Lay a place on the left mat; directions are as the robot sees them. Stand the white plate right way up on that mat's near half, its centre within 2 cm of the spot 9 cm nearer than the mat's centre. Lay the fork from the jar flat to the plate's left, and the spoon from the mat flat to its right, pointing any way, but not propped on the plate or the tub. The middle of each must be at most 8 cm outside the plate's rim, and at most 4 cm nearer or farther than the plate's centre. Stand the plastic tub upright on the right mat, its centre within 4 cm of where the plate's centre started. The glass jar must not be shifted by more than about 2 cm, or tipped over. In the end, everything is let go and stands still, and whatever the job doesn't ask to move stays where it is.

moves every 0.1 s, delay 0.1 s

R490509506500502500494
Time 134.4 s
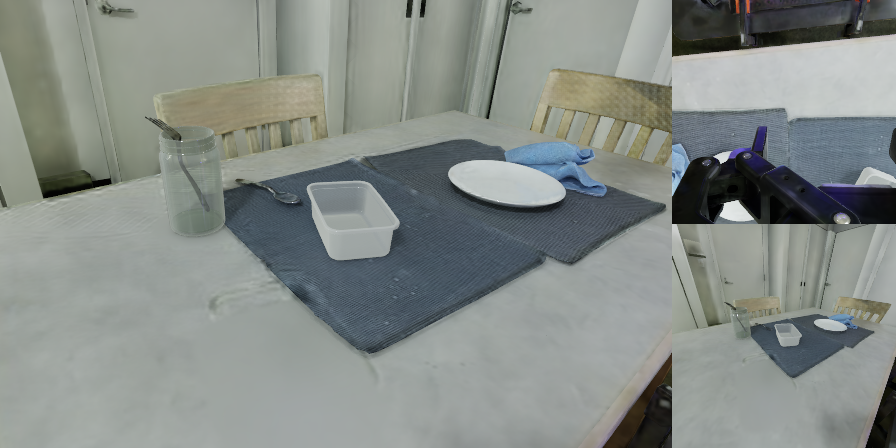C528 R583493354508600496417504444088e655415266

R480519512501503501494
R473525516501504501500
R467531519500505501494
R463533520500506501494
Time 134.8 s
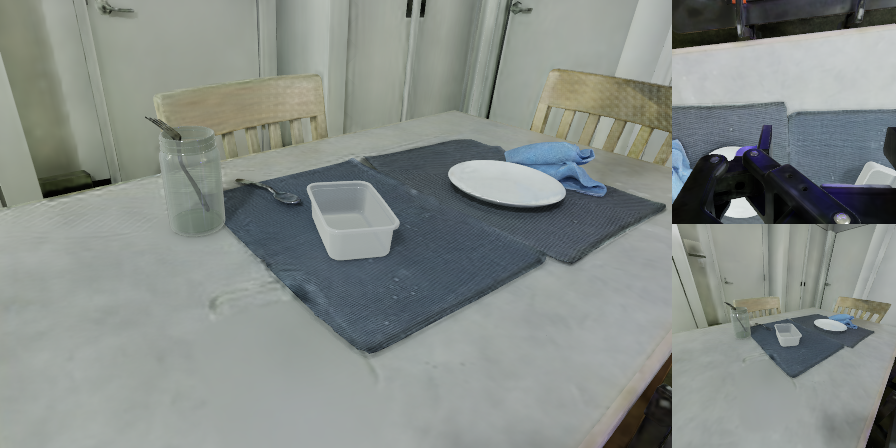C528 R579497357507600497416504445081e652413268

R461534521500507501500
R467526516499506501500
R466525517499506501494
R464524519500506502494
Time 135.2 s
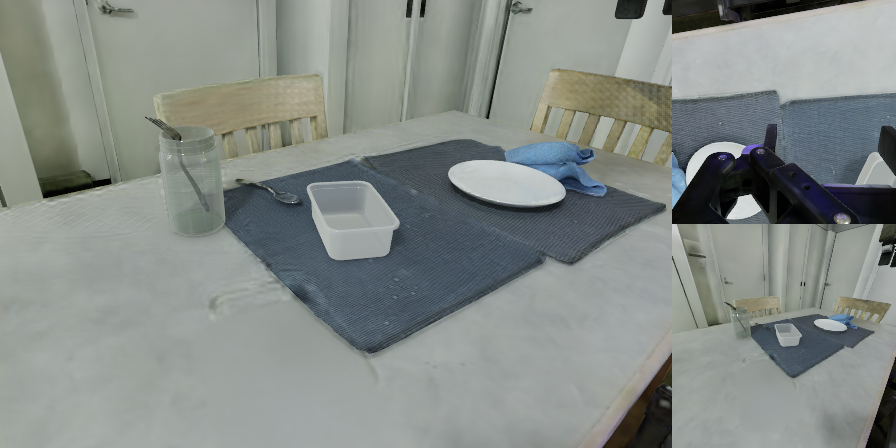C528 R571506361507600497414505449074e644408277

R460526522500507502500
R466522519500506501500
R465524519499506501494
R463525521500506502494
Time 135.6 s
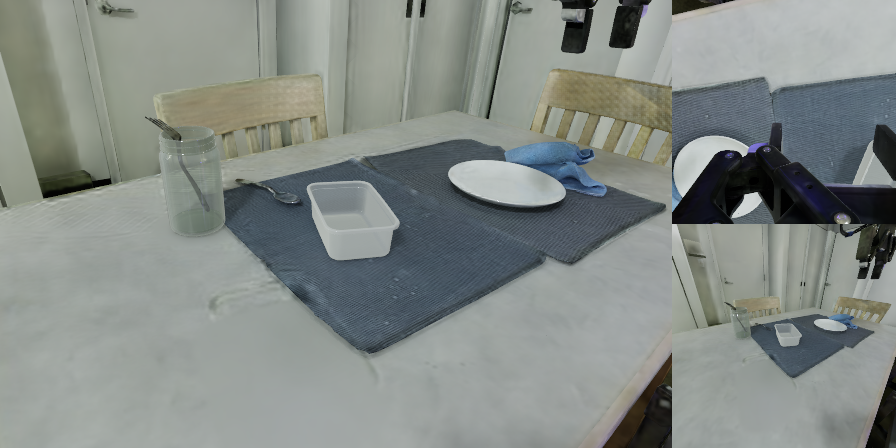C528 R563514366506600498412504453068e636405286

R461528523500507502495
R467523520500506502500
R466524521499506501494
R464526523500506502494
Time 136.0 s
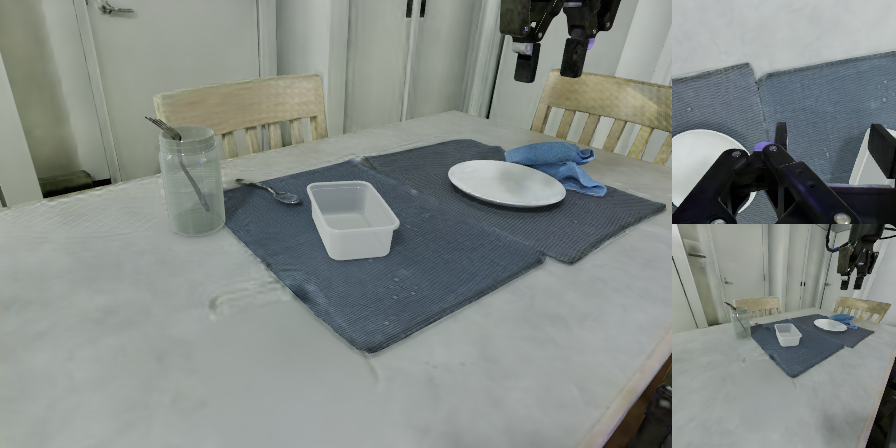C528 R555521370505600498410503458063e628403296

R461528525500507502494
R467524521500506501500
R467526522500506501494
R465527524501506501494
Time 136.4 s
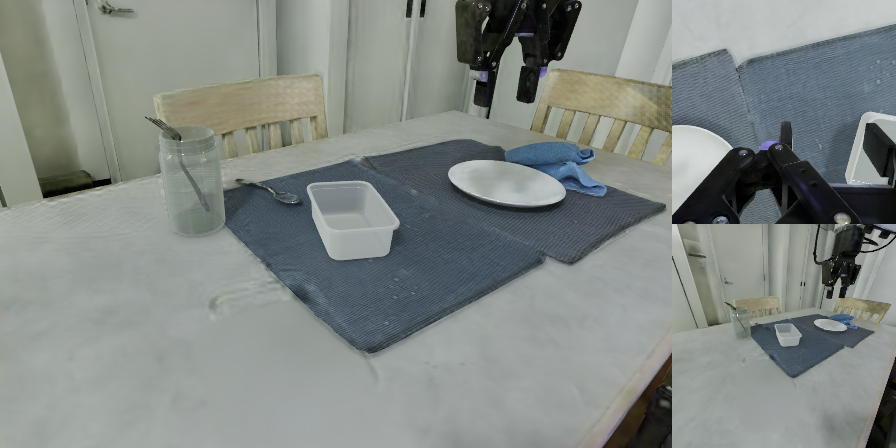C528 R546529375503600497407502462056e620404305

R463529527502506501500
R469525524502505501500
R468526525502505500487
R466527526502505500487
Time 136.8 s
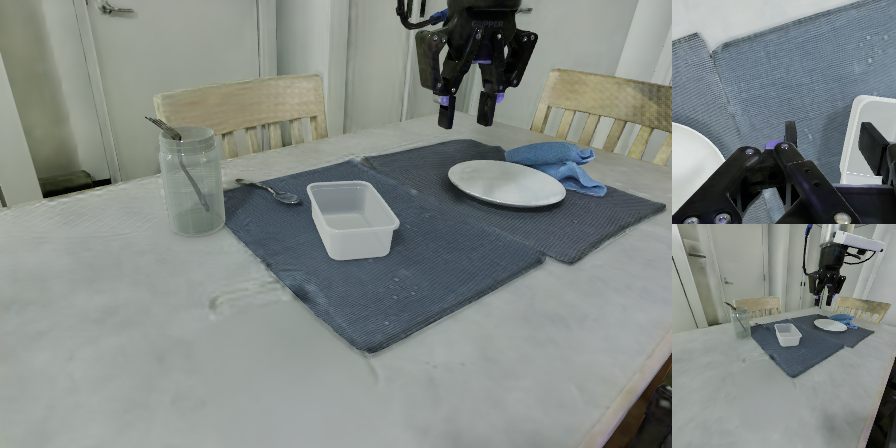C528 R538536380502600497406501467049e612406315

R464528527502505501490
R467525523502504501500
R470524521502504501500
R472521519502504500500
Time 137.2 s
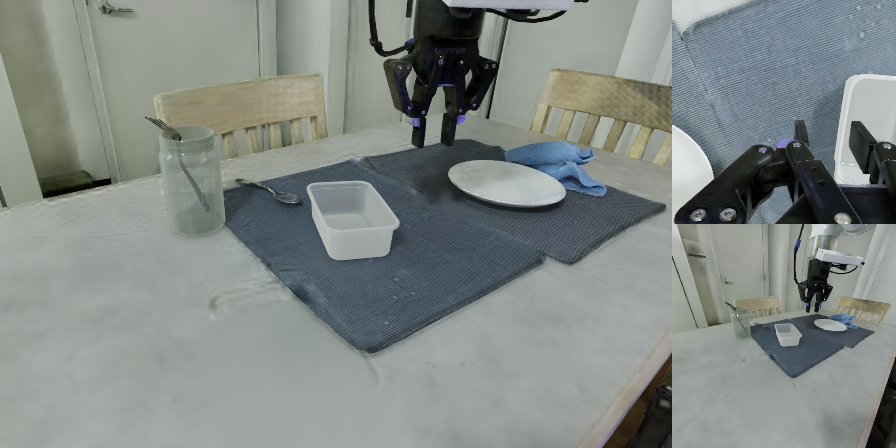C528 R531544385501600498404500471037e605411323

R474517517502504500500
R477514516502503500500
R480512514502502501500
R483510513503502501500
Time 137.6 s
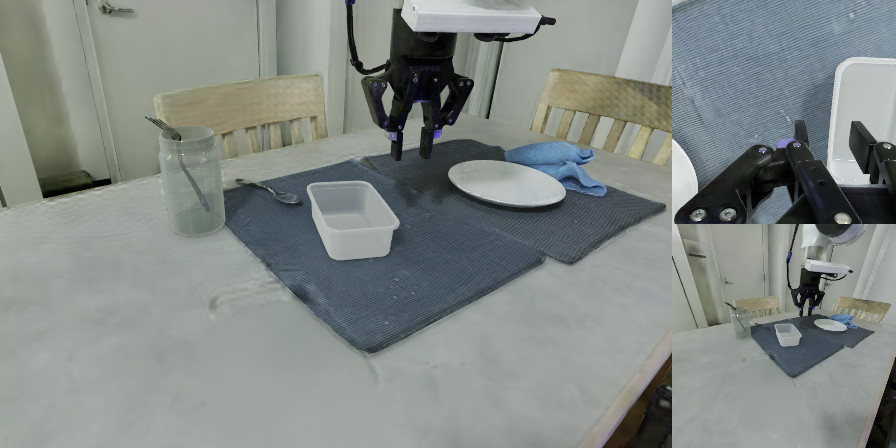C528 R525549388501600497403500474037e600414328

R485508512503502501500
R486507511503502500500
R487507511
R487507512
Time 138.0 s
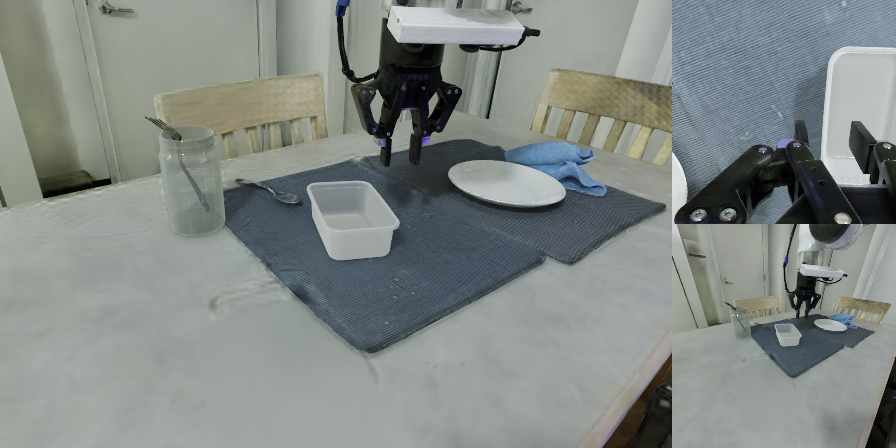C528 R523551390500600498403500476037e597416331

R489506511
R492504510
R494502509
R495501508
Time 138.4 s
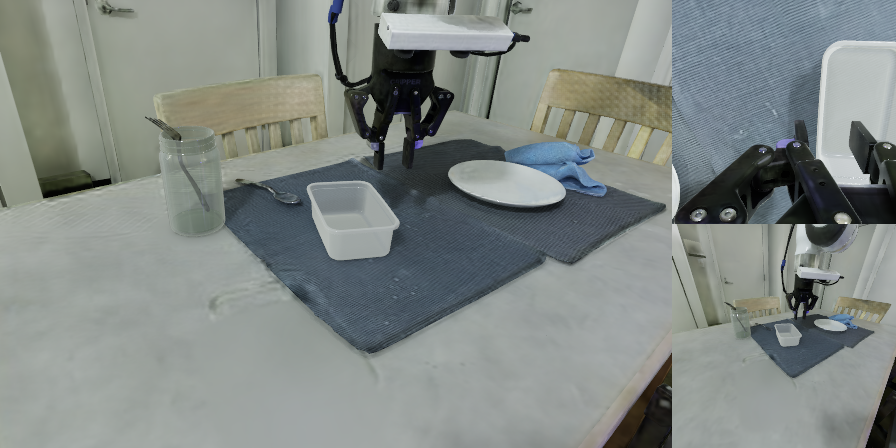C528 R521553390500600498403500476037e596418332

R495500508
R495500508
R496501506
R497501504
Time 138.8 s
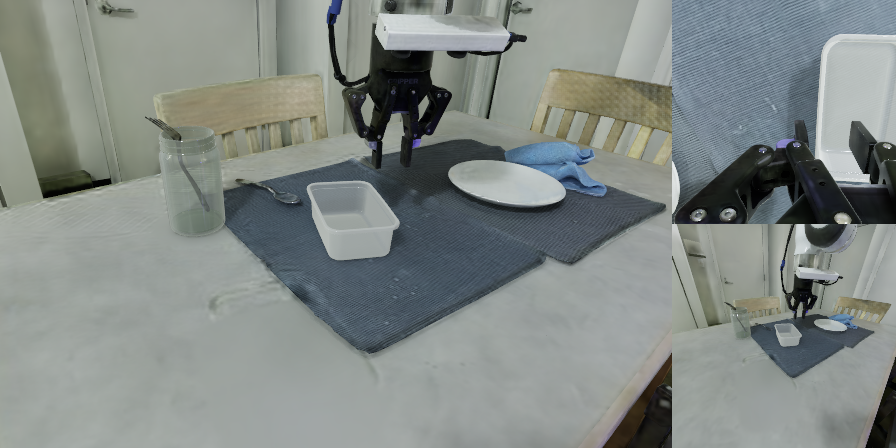C528 R520553392500600499403500476037e595418332

R498501502
hold
hold
hold
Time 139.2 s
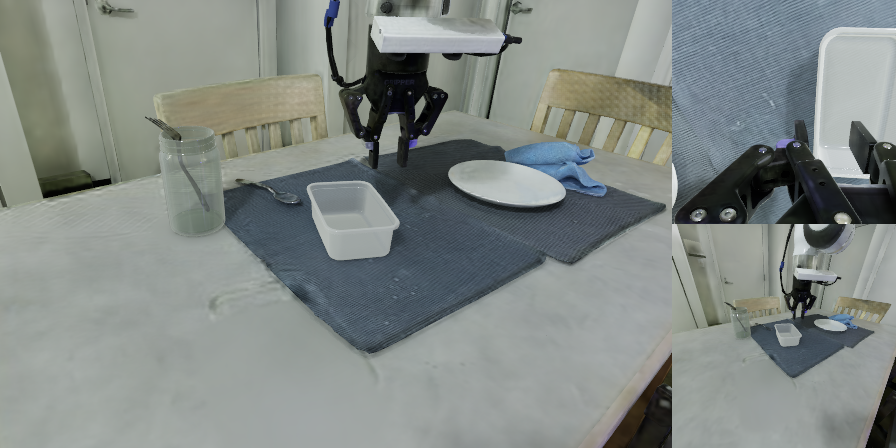C528 R519553392500600500403501476037e595419333

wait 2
R500513501
R498525501
R498525501
R498528501
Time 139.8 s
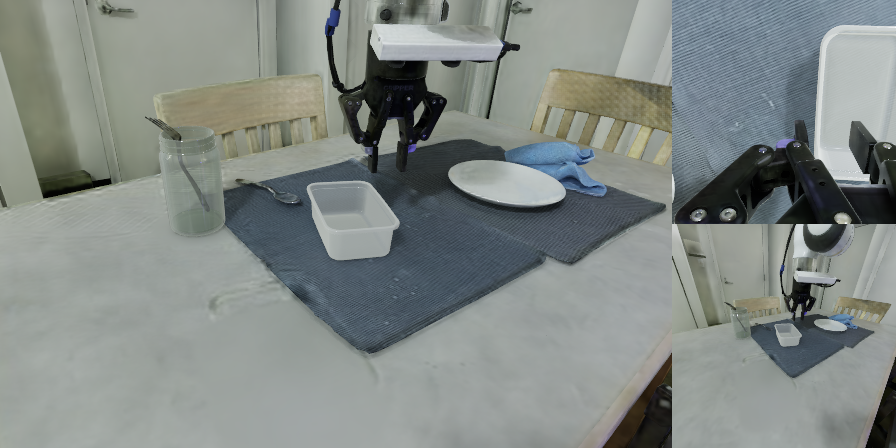C528 R519556393500600500403500476037e594420334

R497526502
R497524502
R497521502
R498518502
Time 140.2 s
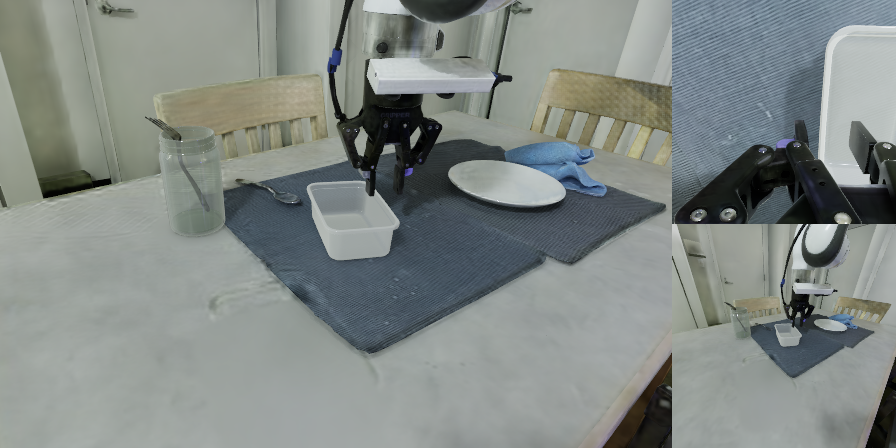C528 R519564393501600500403501476037e590423337

R498514502
R498511502
R498510501
R499510501
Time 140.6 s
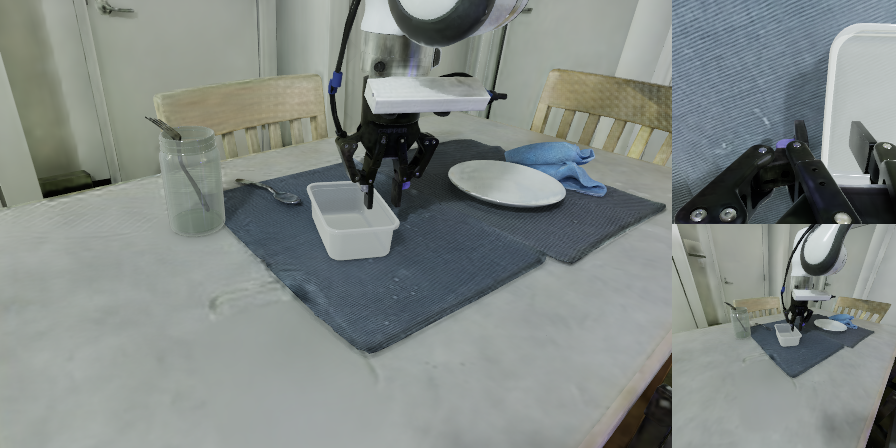C528 R519569393501600500403501476037e588426339

R499510501
R499508501
R499505501
R499502501
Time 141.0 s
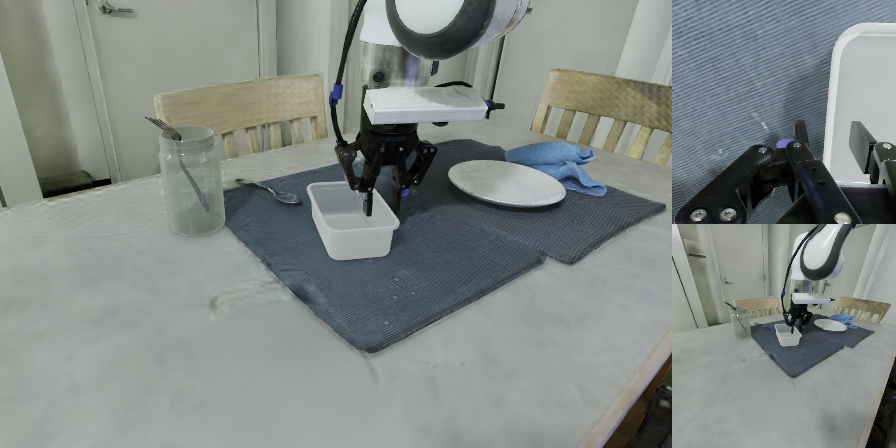C528 R519571393501600500403501476037e587427340

hold
hold
hold
hold
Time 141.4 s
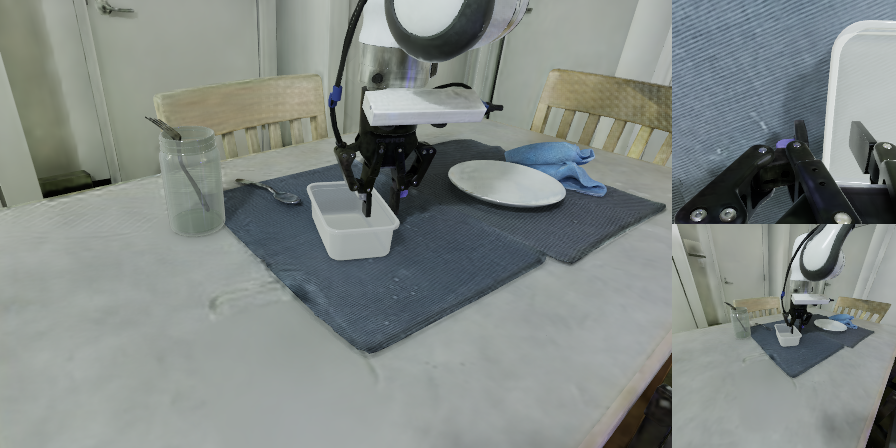C528 R519572393500600500403500476037e587428340

R500501500500500500462
R500501500500500500462
R500500500500500500466
R500500500500500500476
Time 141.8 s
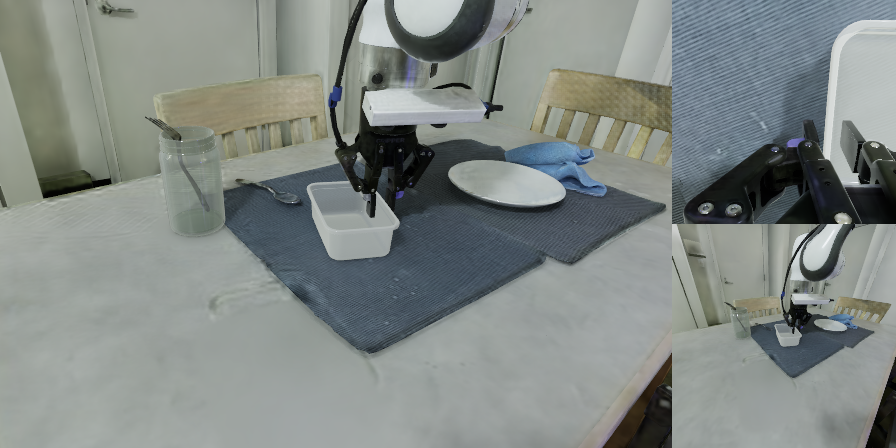C528 R519572393500600500403501476020e587428340

R500500500500500500485
R500500500500500500495
R502501498499500500495
R503502498
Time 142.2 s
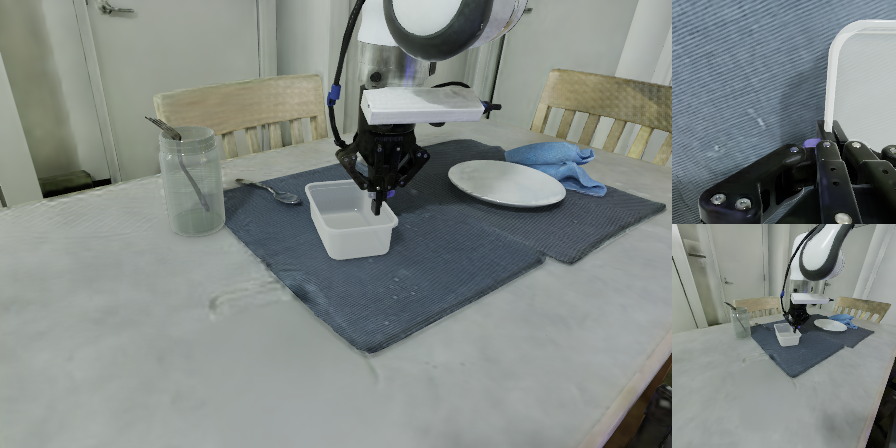C528 R518571394500600501403500476004e587428340

R503502498
R503502498
R503502498
R503502498
R503502498
R503502498
R503502498
R503502498
R503502498
R503502498
R502502498
R502502498
R502502498
R502502498
R502502498
R502502498
R502502498
R503483500
R503464502499499500496
R505453519499494500496
R507445535499490500497
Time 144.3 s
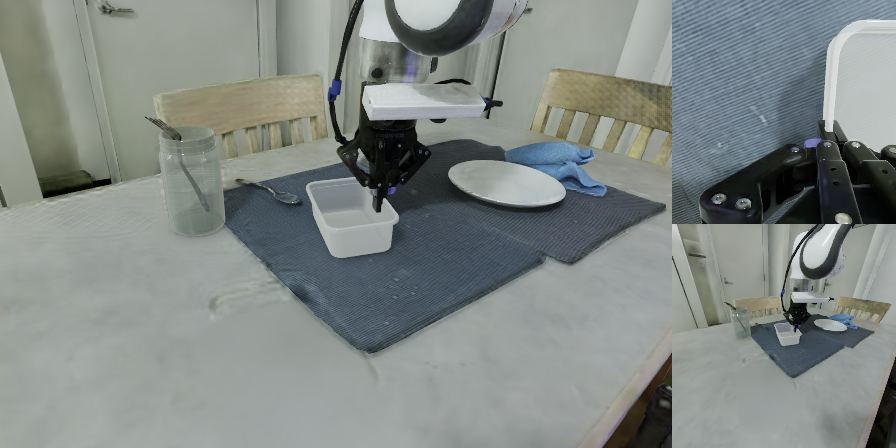C528 R519569395500600500403500476003e588427340

R504453546500488500497
R501464549500487501497
R497476548499486501497
R492484532499490501497
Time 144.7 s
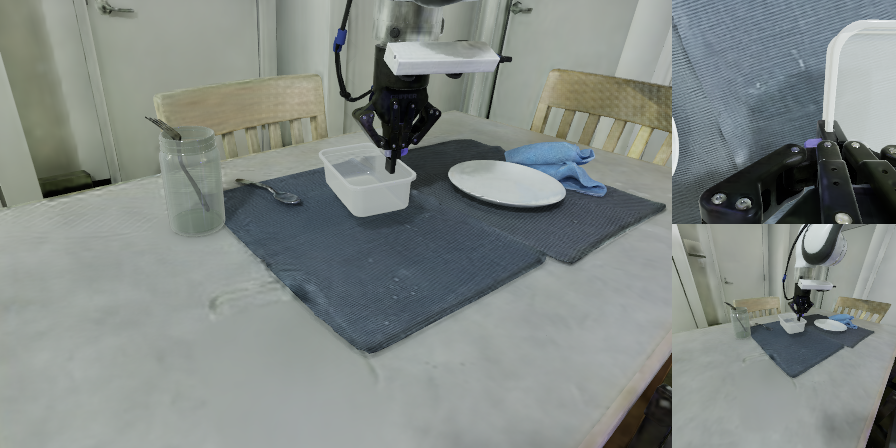C528 R524560408501600501406501467003e593425342

R490489533498490501497
R489491536498489501497
R489490544499487501497
R489489536499490501497
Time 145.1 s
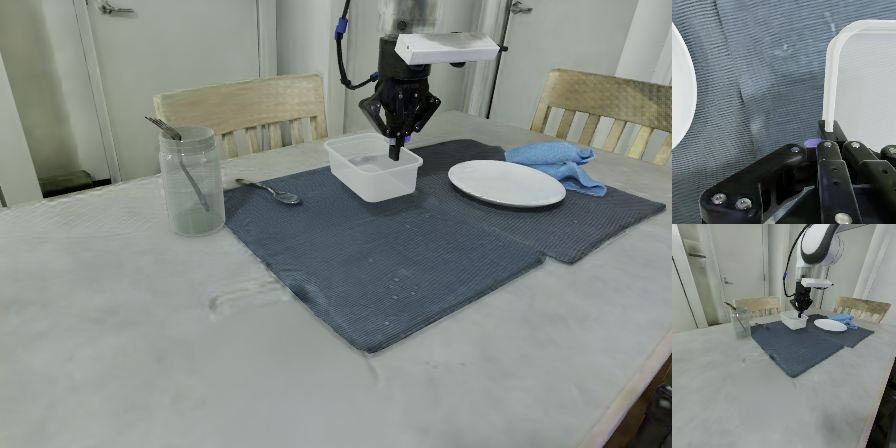C528 R526559418501600501409502458003e593428346

R489489539499490501497
R489488541499489501497
R490487547499487502497
R491490552499487502497
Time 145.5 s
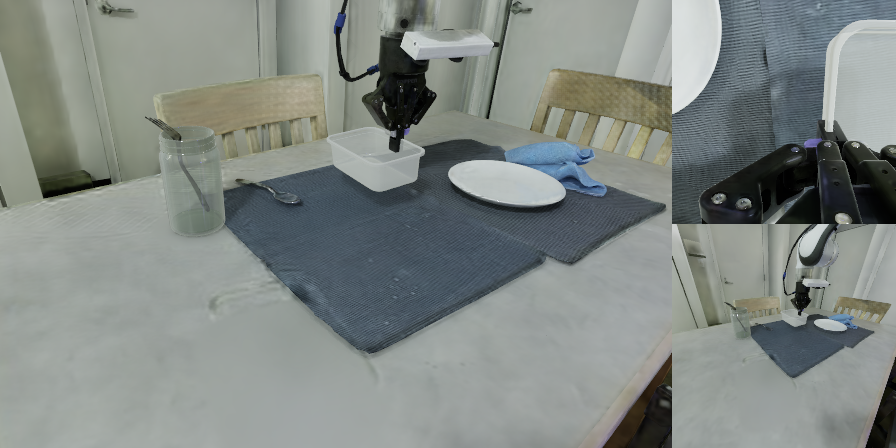C528 R527559429502600500414501450003e593433351

R492493554499486501497
R491495551500487501497
R488504541500489501497
R487511530500492501497
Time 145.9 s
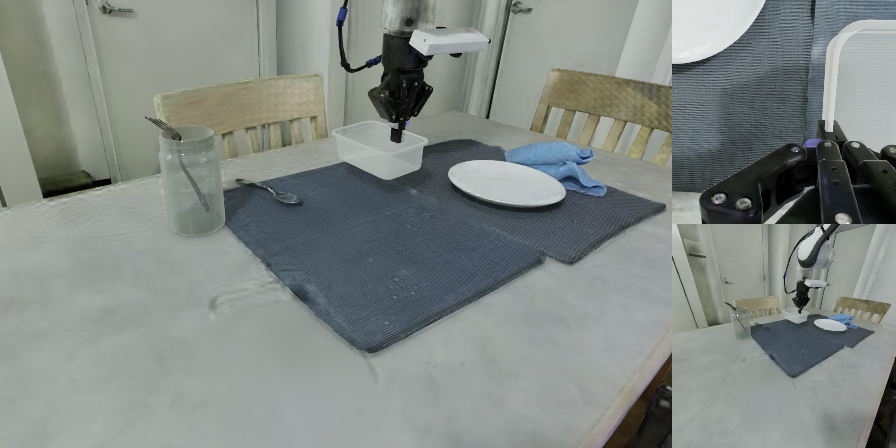C528 R529560442501600500420501440003e593440358

R486513521500494501497
R486508516500495501497
R487504513501496501497
R487500511501497501497
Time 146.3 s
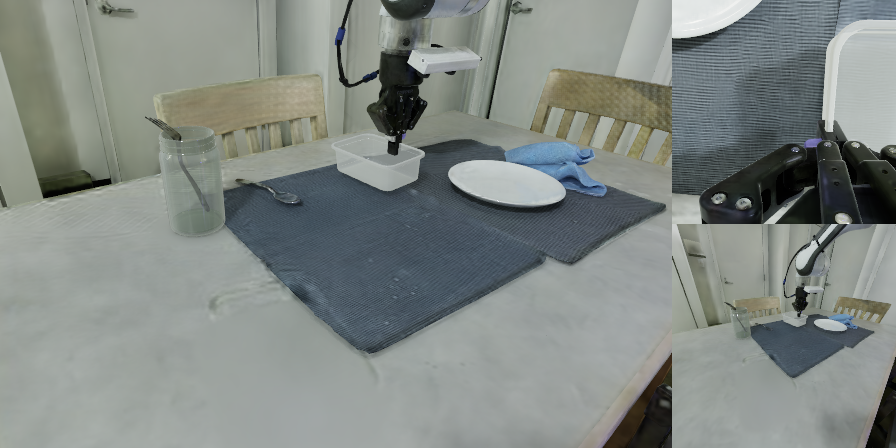C528 R529568446501600498422500437003e592447362

R488497510502497501497
R488496509502497501497
R489498508502497501497
R489500508502497501497
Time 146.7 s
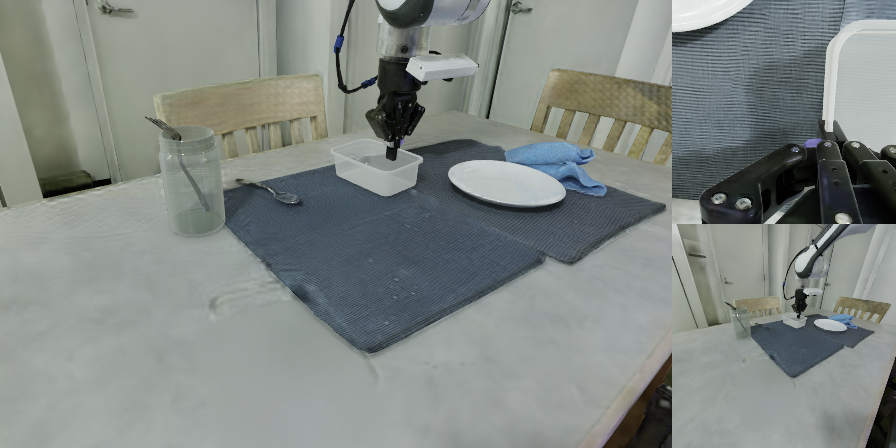C528 R529570447501600498422499437003e592450363

R489503508502497501497
R489504507502498501497
R489503507502498501497
R489503506
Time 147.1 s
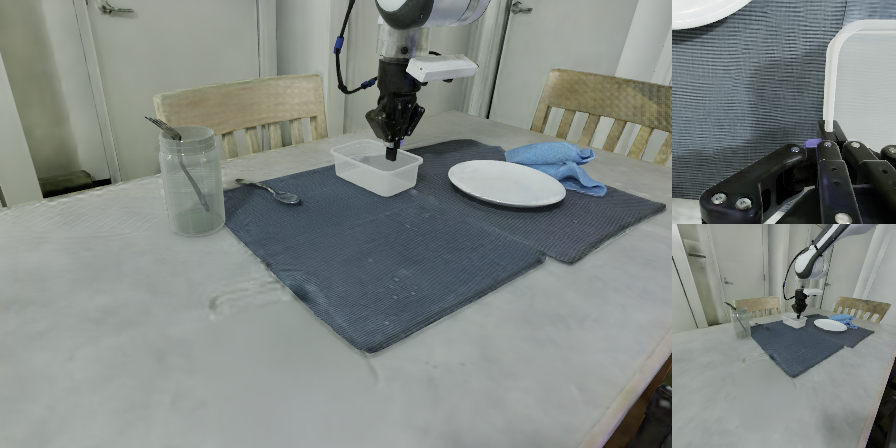C528 R529571447501600498423499436003e592450363

R489503506
R489503506
R489503506
R489503506
R489503506
R489503506
R489503506
R489503506
R489503506
R489503506
R489503506
R493502504
R498501501
R498501501502498501530
R498501501502498501530
R497500502502498500529
R493495505503498501520
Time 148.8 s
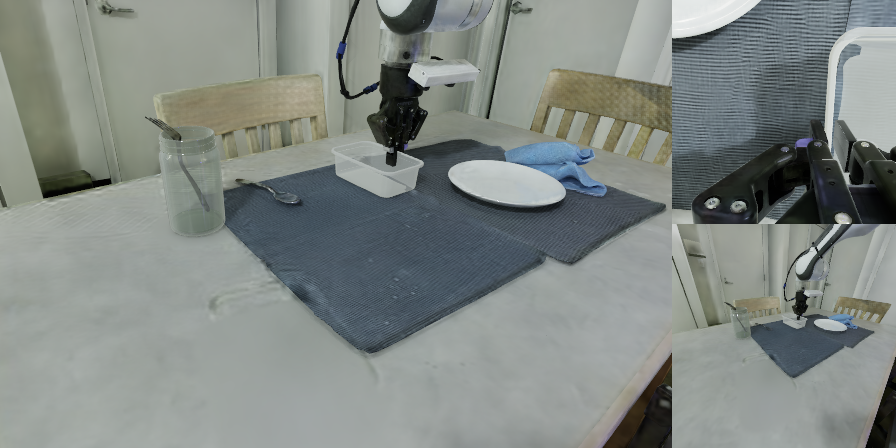C528 R530573447501600497423499437018e592451363

R493490506503498501511
R493490504502498501500
R496491502
R498492502
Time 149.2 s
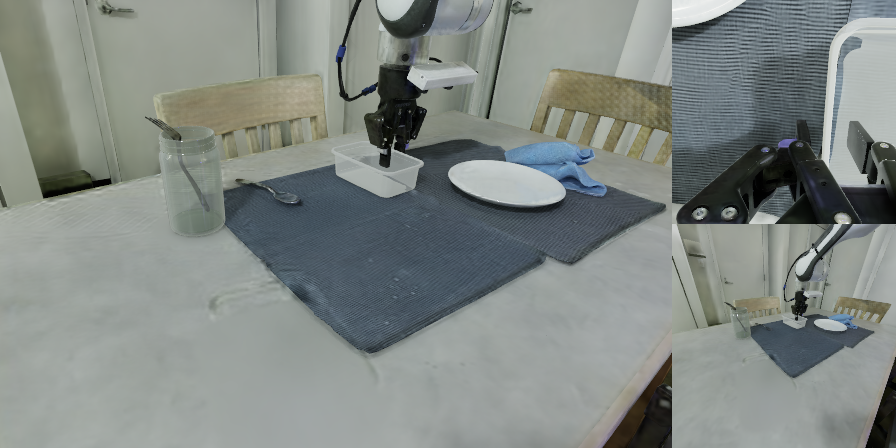C528 R529573448500600499424499436034e592451364

R500495501
R501497500
hold
R502501498
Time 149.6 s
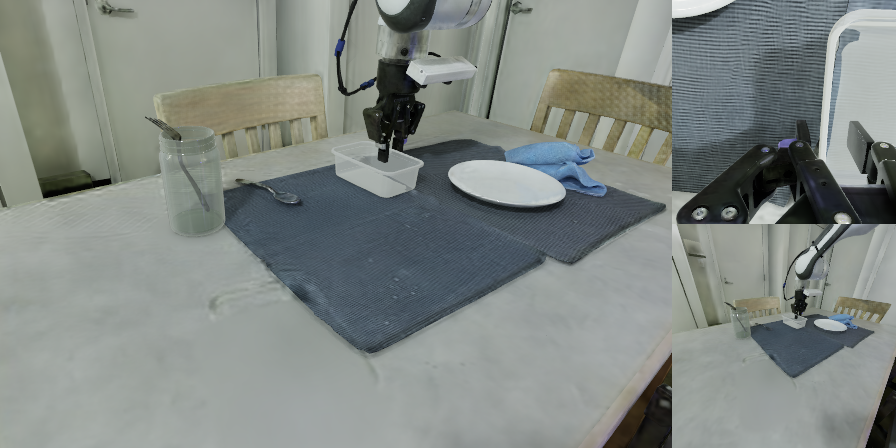C528 R528571448499600500424499435034e592450363

R502501498
R502483498
R502464498
R508455490504500494500
R513452481508500489500
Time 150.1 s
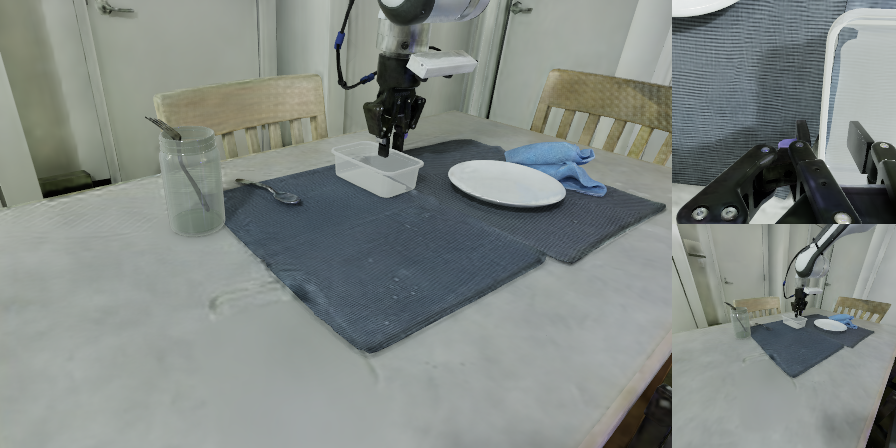C528 R528567449500600501424500435034e592448362

R520469470512501484489
R525485462514503481489
R529498459515503481493
R530504461516503482500
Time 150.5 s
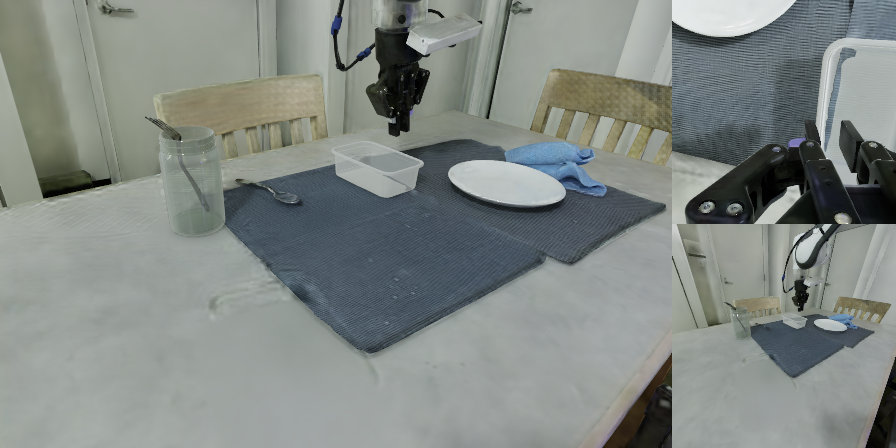C528 R531557443515598512427520434023e590438354

R530507464517503483500
R529507465518503484500
R527508466518502485500
R525509466518502485500
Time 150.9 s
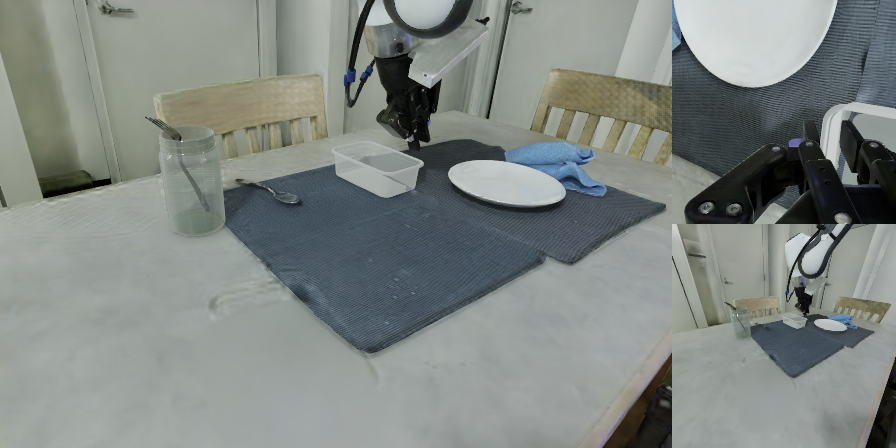C528 R539559433536589528434545440023e584433344

R525509466518502485500
R527509466518502484500
R526508469517502484500
R523508473515502486500
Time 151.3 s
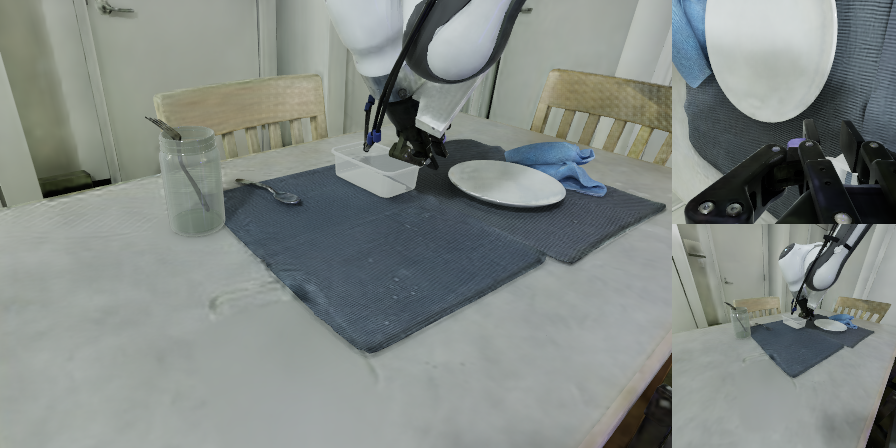C528 R545563423550576543445565449023e578432336

R519508479513502488500
R514507488509502492500
R512507492508502494500
R511506494508502495500
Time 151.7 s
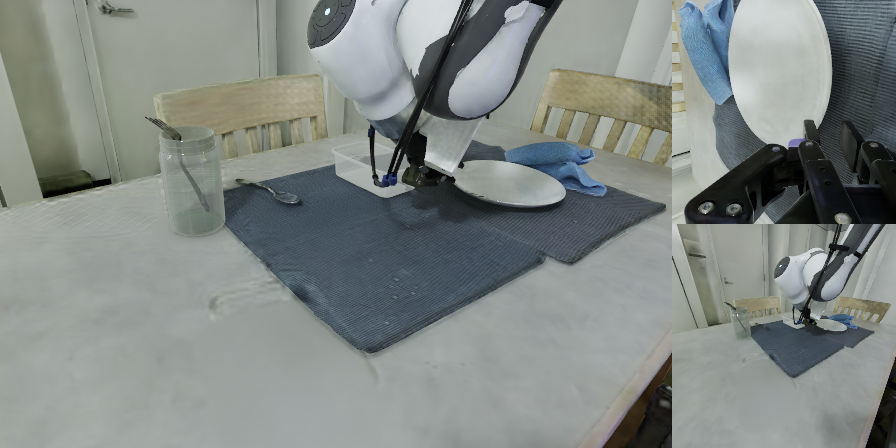C528 R550564416558564550453577456023e573434331

R510506494508502495500
R509507493507502495500
R508507492507502495500
R508507493507501495500
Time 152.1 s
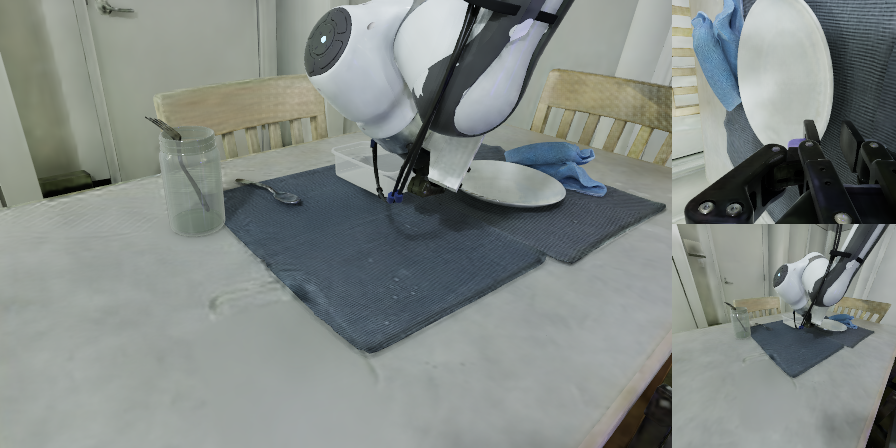C528 R552565414562559553457581460023e571435329

R508506493507501495500
R507506495506501496500
R505504497505501497500
R504503499504501499500
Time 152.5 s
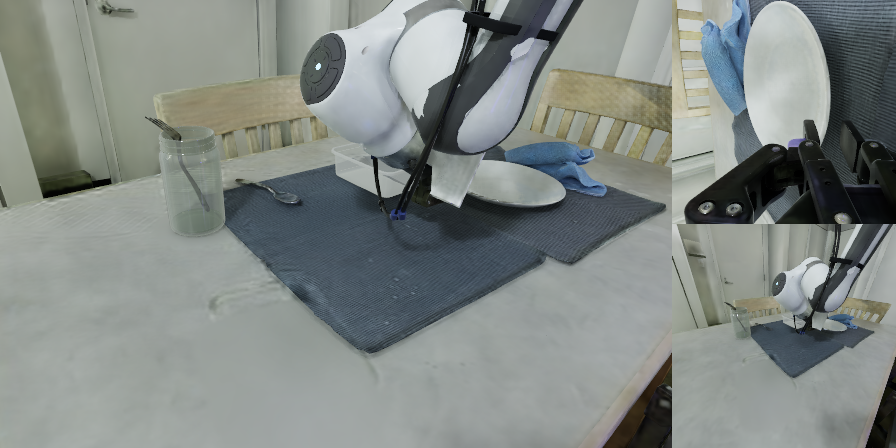C528 R553566412564554555461584463023e569437328

R503503500503501499500
R503502500503501500500
R503503500503501500500
R502503500
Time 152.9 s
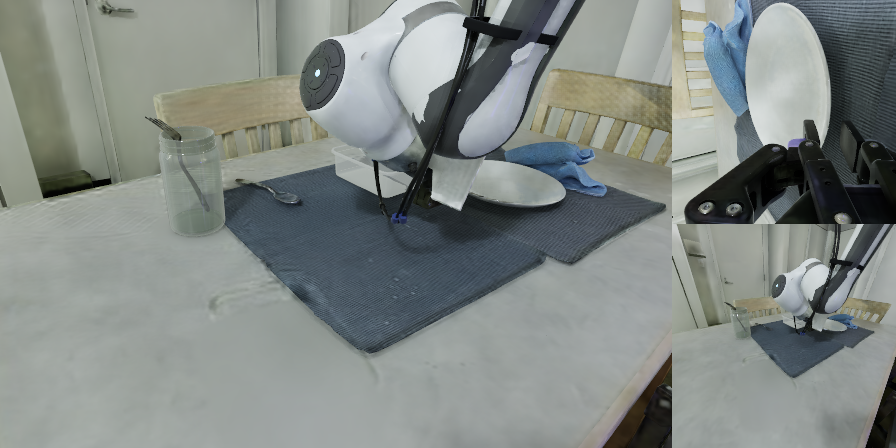C528 R554566412565553555461585465023e568437327

R501502499
hold
hold
hold
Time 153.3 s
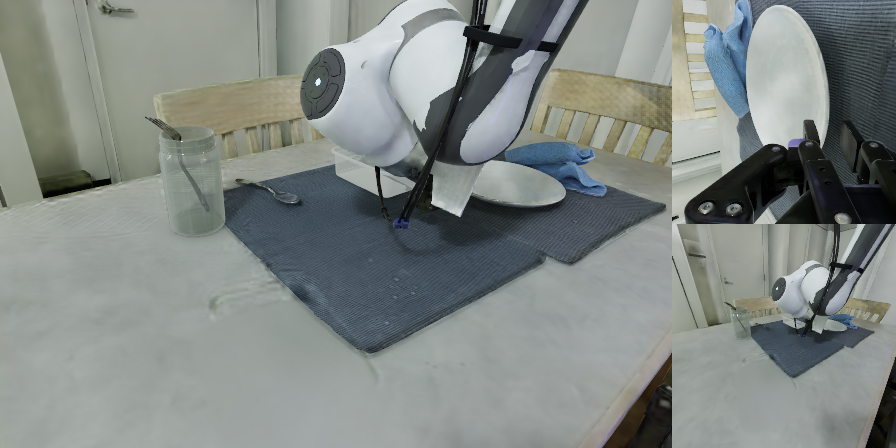C528 R554567412565551556461586467023e567438327

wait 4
R507508508
R513515514
R518521518
R514521515
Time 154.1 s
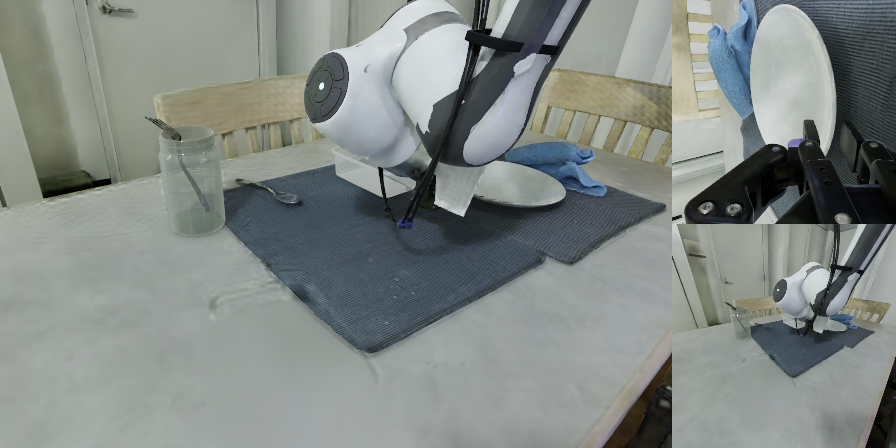C528 R557567414566550557462587468023e567439328

R511521514
R508518512498500503500
R506516512498500503500
R505515512498500503500
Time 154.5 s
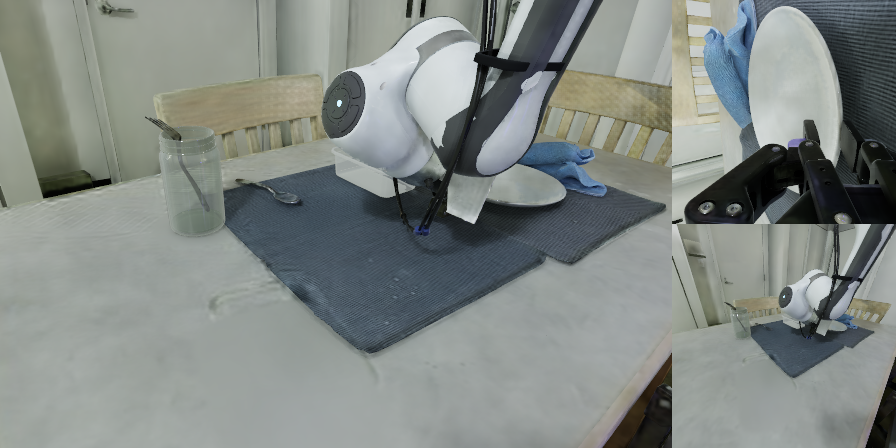C528 R562571417567549556463587468023e566441330

R503513511498499503500
R503513511498499503500
R503512510499499503500
R503512510499500503500
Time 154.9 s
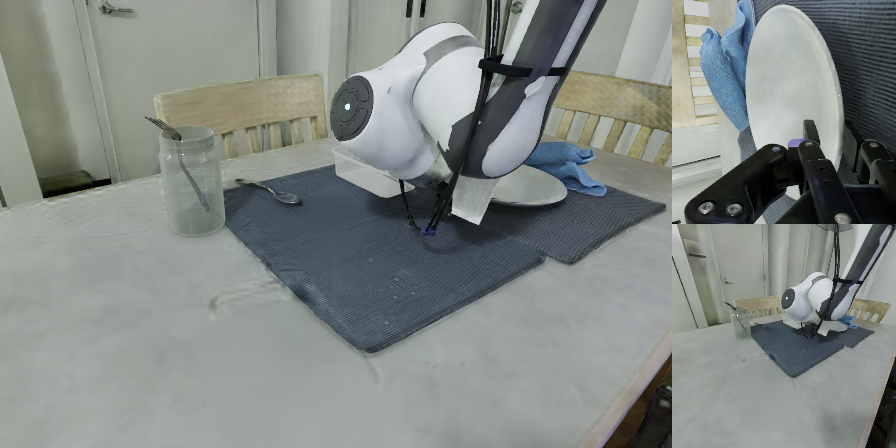C528 R564572419567549556463587468023e566442331

R504512510499500503500
R503511509498500503500
R501510508498499503500
R499509506498499503500
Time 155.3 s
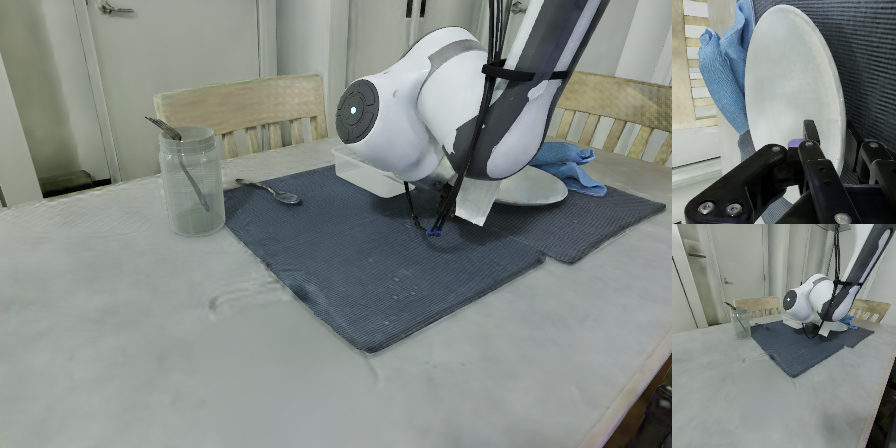C528 R565573421567549556463587468023e566443332

R498508505498499503500
R497508505498500503500
R497508504498500503500
R498507504
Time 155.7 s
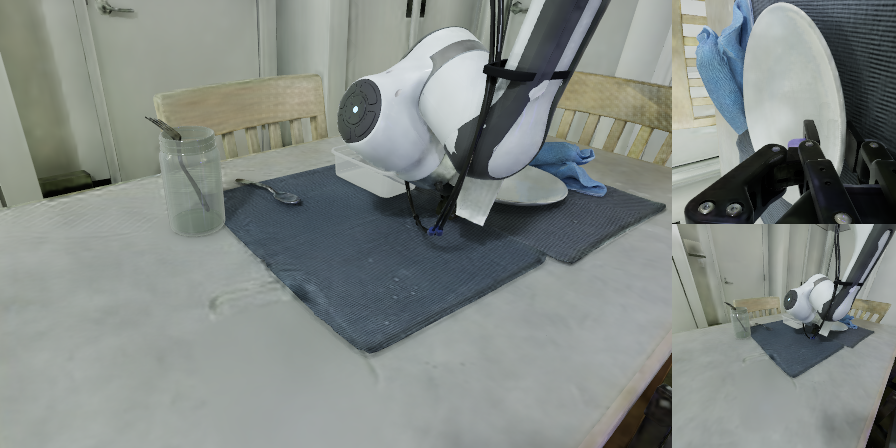C528 R565574421566550556462587468023e567443333

R498506502499500501476
R498504501499499500476
R498503499499499500479
R499500499500500499489
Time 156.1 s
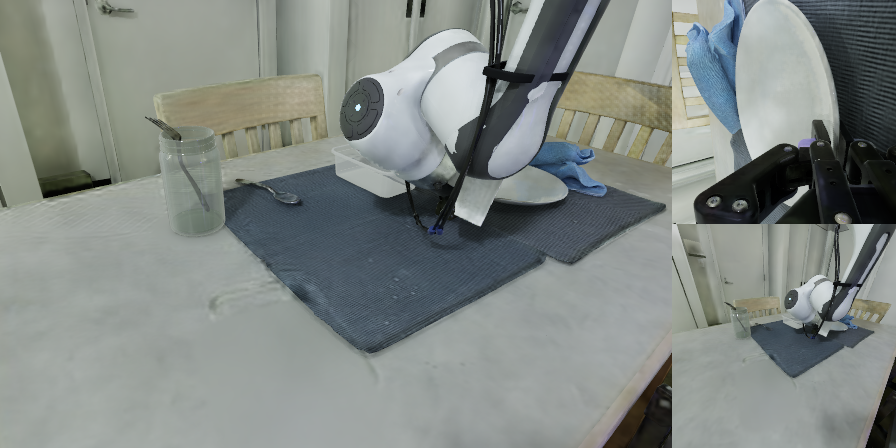C528 R565576422565552556461586467010e567443334

R499500499500500500490
R499500499500500500490
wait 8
R498480497
R497460495
R490458483500497499490
R484461469499495499491
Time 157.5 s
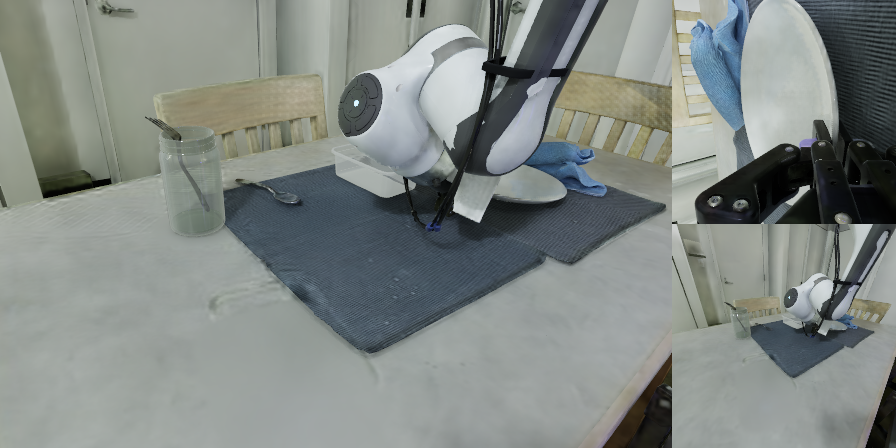C528 R563573423564552556460585467009e567442333

R484466457500494498491
R494471464500496497491
R496475464501496497491
R496477464502497497491
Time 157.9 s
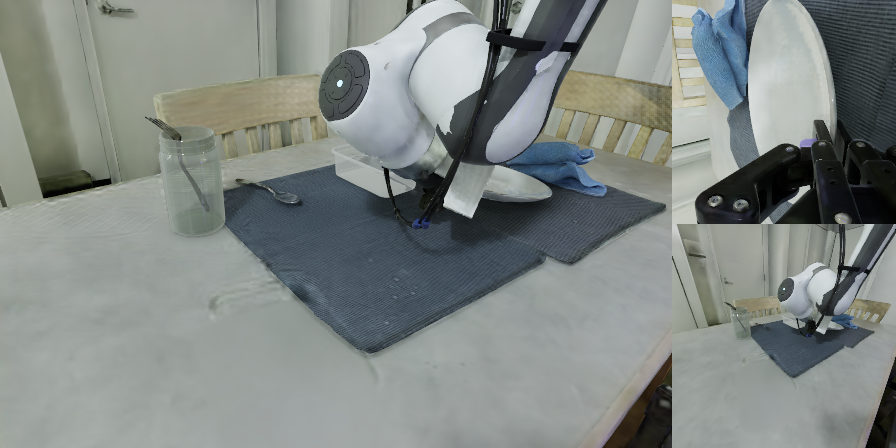C528 R555569413560554559461584462009e568437328

R493479461503497497491
R497479468503498498491
R494479467504497498491
R492479466503497498491
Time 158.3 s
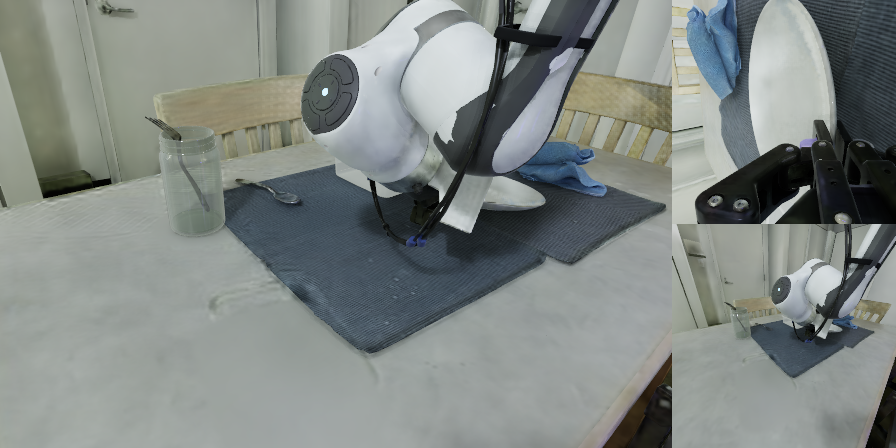C528 R548569403557554562464584459009e568435323

R489478463504497498491
R494478470504498498491
R492478470504498498491
R490479469503498499491
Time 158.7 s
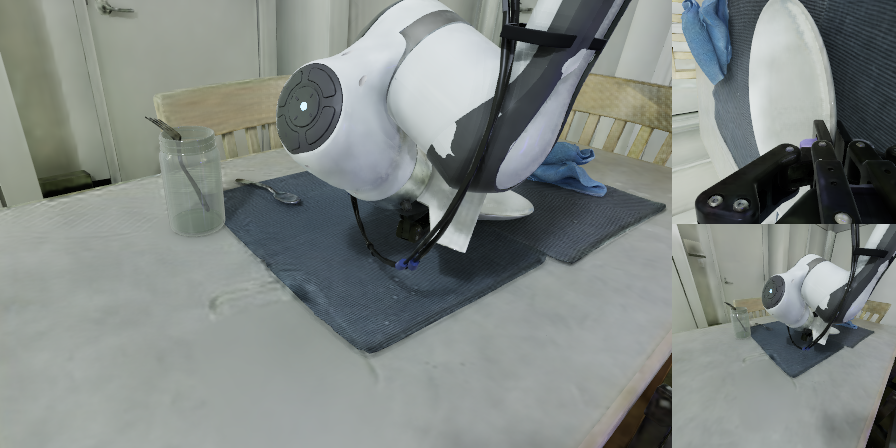C528 R541569394553554566467584457009e567434319

R486480466503498499491
R492480473503499499491
R489480473503499498491
R485480473503499498491
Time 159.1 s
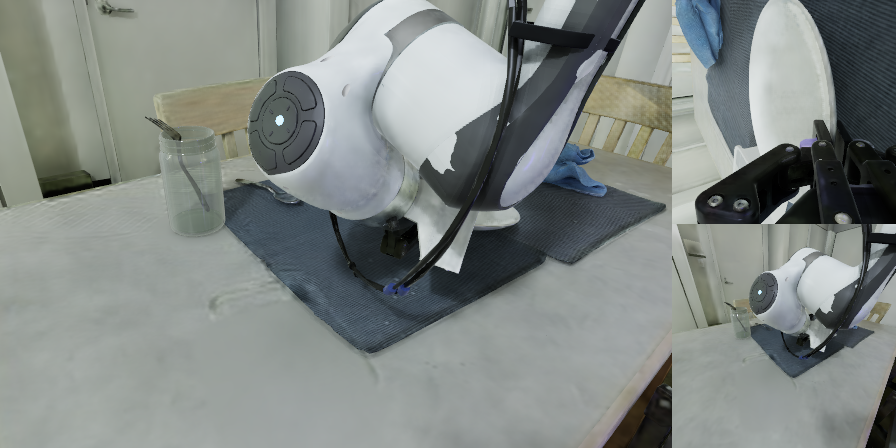C528 R534569385548554569470584455009e566434315

R480480470503498499491
R485481476504499498491
R484483476504499498491
R483485475504499498491
